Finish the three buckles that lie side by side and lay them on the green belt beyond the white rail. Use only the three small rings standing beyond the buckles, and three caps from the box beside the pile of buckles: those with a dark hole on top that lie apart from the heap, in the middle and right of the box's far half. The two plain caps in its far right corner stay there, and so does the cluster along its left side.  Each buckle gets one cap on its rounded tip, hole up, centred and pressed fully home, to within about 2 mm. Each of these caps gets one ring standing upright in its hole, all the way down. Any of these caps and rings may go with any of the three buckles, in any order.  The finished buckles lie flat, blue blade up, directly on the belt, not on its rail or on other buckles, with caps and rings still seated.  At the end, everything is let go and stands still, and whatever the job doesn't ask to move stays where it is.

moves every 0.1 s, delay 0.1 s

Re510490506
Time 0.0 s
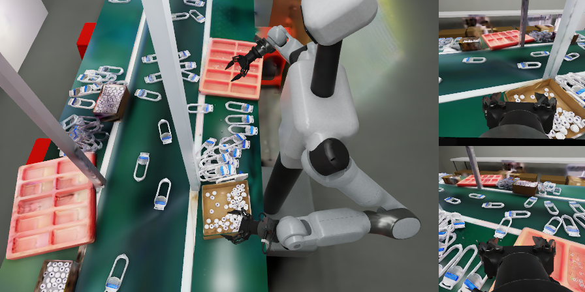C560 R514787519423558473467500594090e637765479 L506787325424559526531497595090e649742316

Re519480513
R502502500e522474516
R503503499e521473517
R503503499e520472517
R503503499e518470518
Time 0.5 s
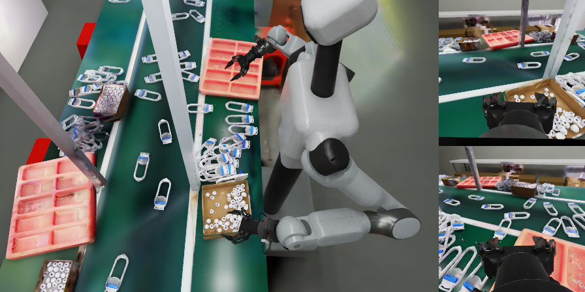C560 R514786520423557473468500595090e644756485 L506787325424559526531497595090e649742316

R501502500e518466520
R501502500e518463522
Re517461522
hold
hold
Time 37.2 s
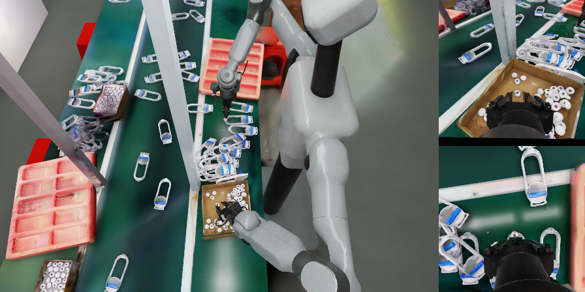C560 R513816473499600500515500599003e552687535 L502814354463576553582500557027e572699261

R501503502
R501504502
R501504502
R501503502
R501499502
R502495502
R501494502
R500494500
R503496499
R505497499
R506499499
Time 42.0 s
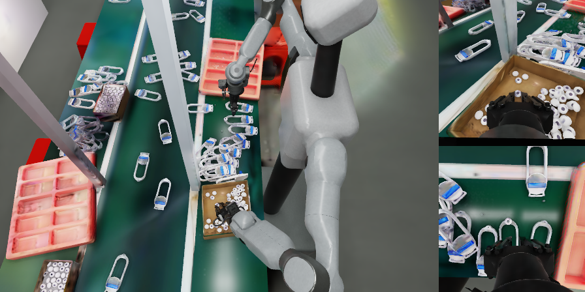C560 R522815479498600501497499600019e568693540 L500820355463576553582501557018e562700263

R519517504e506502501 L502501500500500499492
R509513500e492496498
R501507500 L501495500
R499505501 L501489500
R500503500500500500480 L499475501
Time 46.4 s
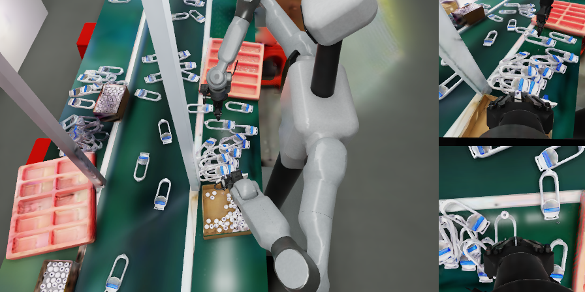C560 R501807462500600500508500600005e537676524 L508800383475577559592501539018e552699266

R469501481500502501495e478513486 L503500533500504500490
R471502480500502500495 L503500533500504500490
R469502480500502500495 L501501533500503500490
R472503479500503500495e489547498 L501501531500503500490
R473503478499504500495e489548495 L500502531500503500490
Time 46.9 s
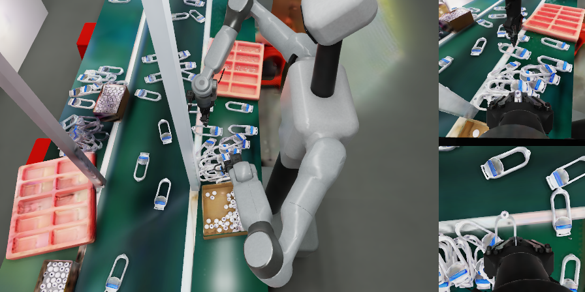C560 R486807453499600501511499599005e527685518 L510799401479577561594500533018e533703276

R472504476498503499495 L500502533500503500490
R472503479499503499495 L500501531
R472503479 L500502531500503500490
R471503477499503500495 L501503533500504500490
R472502478499503500495 L499503531
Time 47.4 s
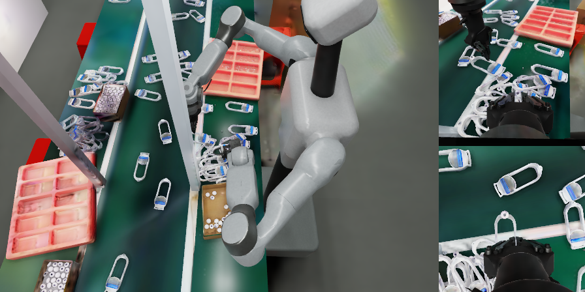C560 R471808443499600500516500599005e520703512 L512799418482577562596500527018e518707290

R472502478500503500495 L501505530500502500490e475504533
R471502478 L503508532e475504536
R472501478499502500495 L502509529500502501490
R472502479499503500495 L505512529
R471504479500503499495 L506514530
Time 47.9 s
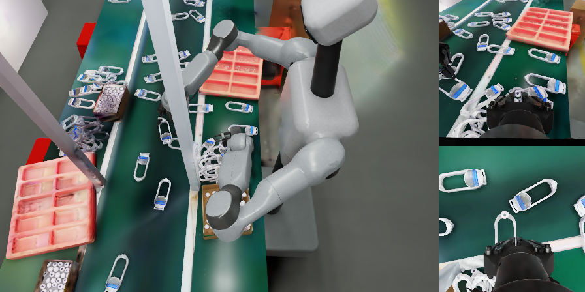C560 R455809433499600500522500598005e512711498 L514803435485576563597501523018e505712309

R473504479500503499495 L507514528e486511534
R482515484 L507515528500501500490e488509535
R491527492 L507517528
R497530497 L507517526
R500522499e502521493 L503509514
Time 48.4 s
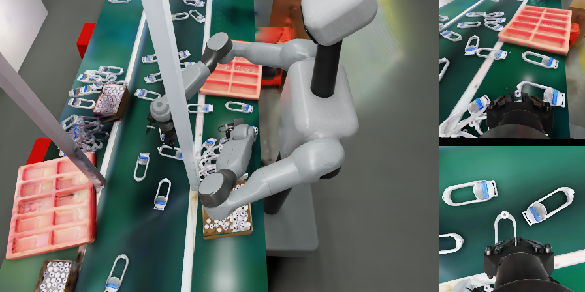C560 R447815427499600500524501597005e508716488 L519809449486577563598501522018e500718323

R500514500e503519496 L498503503
R501510498 L497501500
R501507500 L497501500e498494503
R500503500500500500515 L497501499e498494503
R500502500500500500515 L497502499
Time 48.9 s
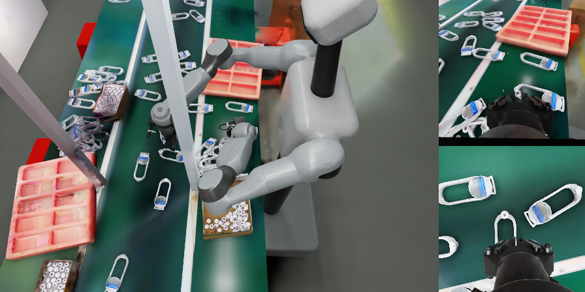C560 R446821426499600500524500597007e508721486 L519810451486576563598500522018e500719327

R500502500500500500513 L499502499
hold
hold
hold
hold
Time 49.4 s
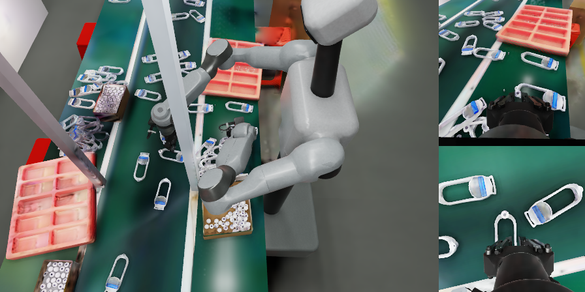C560 R446821426499600500524500597019e508721486 L519811451485576563598500522018e500719328

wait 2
R500491500
R500482500
R499475500
R498476501
R499480501
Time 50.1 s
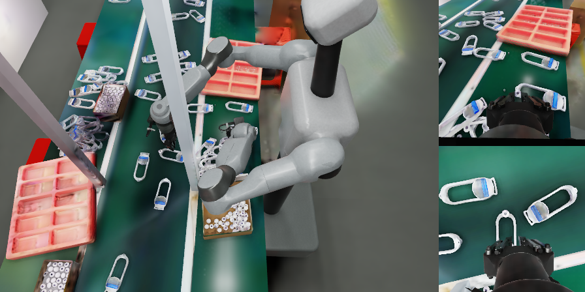C560 R447815426500600500524500597019e508719487 L519811451485576563597501522018e500719328

R499485501e501499503
R499487501e501500503
R500490500
R501492501 Le498495503
R500492501 Le498495503
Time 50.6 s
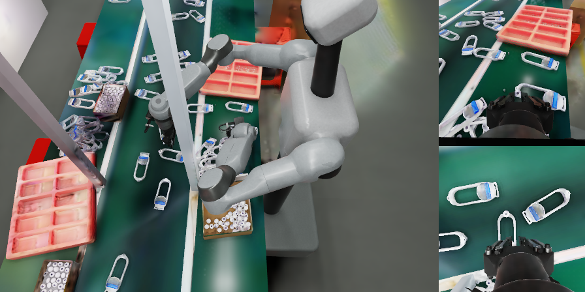C560 R447809426500600500524500597019e508718488 L519811451485576563597500522018e499718328

R499492501
R499493501
R500493501
R500493501
R500495501
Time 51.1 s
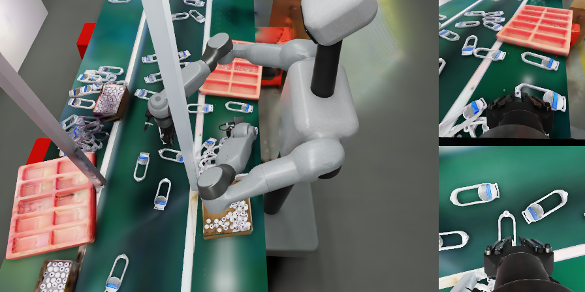C560 R447806426500600500524500597019e508716489 L519811451485576563597500522018e499718328

R500497501
hold
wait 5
L497503513
L494506523
L494505519
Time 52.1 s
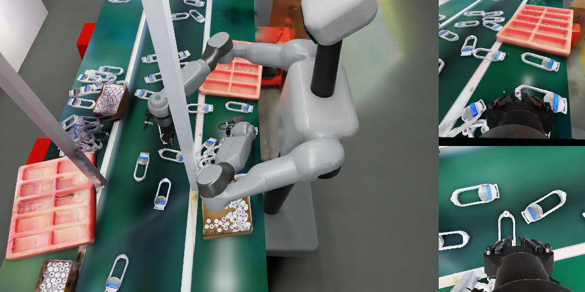C560 R447805426499600500524500597019e508716489 L518812454485576563598501522018e499718331

L496505510
L498506508
L500508505e503512502
L499509501e504513498
L500510499
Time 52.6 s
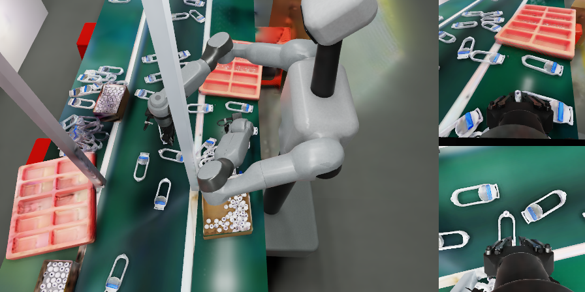C560 R447805426499600500524500597019e508716489 L517816459485576563598501522018e499722336

L499509500
L500509500
L501508500
L501507500
L501506499
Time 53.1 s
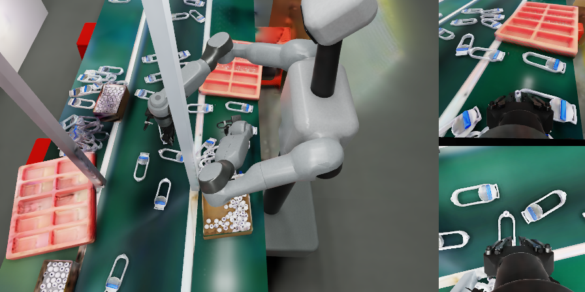C560 R447805426499600500524500597019e508716489 L516819459485576563597501523018e500725336

L501504499e503508497
L501502500e503507497
L501499499
L501496499
L501495499
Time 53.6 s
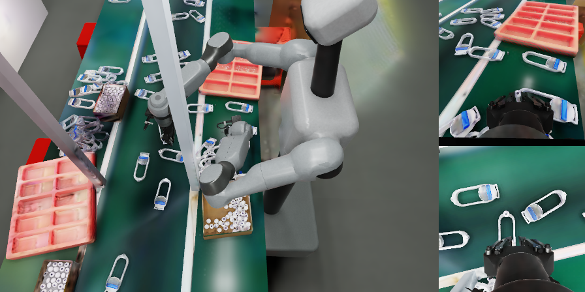C560 R447805426499600500524500597019e508716489 L517819459485576563597501522018e500726335

L500494500
L500496500
hold
hold
hold
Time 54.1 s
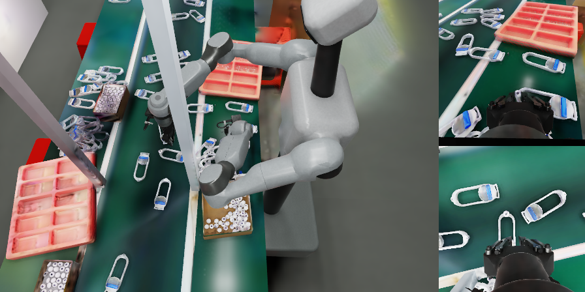C560 R447805426499600500524500597019e508716489 L517818459485576563597501522018e500726335

L501502500
L500505500
L500504500500500500514
L500502499500500500511
L501501500500500500509
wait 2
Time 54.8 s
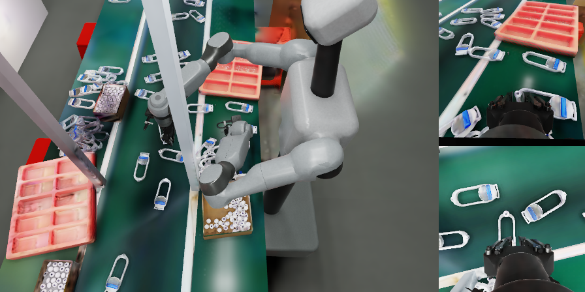C560 R447805426499600500524500597019e508716489 L516819459485576563597501523028e500726334

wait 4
L501492497
L501485494
L503478485
L505475477
L506479479
